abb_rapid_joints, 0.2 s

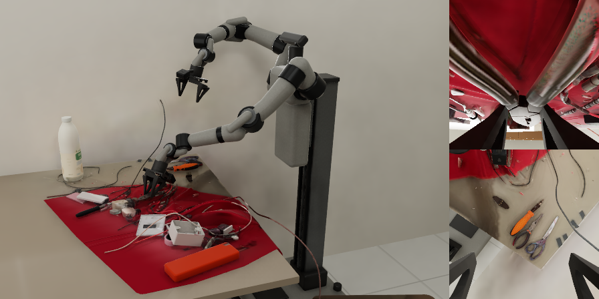R joints -106 53 -82 -104 106 68 11, 401 -151 360, 31 3 -95, 60 -78 17, 89. L joints -41 -5 -46 -47 -92 -5 -64, 629 45 32, 48 32 -82, -59 81 -3, 30. Camera 919 1698 820, -32 -88 -34, -94 34 0
T_ROB_R: MoveAbsJ [-105.6,53.0,-81.6,-103.9,106.0,68.2,10.8], vmax, fine, tool0;
T_ROB_R: g_MoveTo 89.2;
T_ROB_L: MoveAbsJ [-41.5,-4.7,-45.6,-46.7,-92.3,-5.0,-63.9], vmax, fine, tool0;
T_ROB_L: g_MoveTo 30.1;

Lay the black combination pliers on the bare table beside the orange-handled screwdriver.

T_ROB_L: MoveAbsJ [-44.5,-4.1,-44.6,-45.9,-93.0,-5.9,-63.6], vmax, fine, tool0;
T_ROB_L: g_MoveTo 0.0;
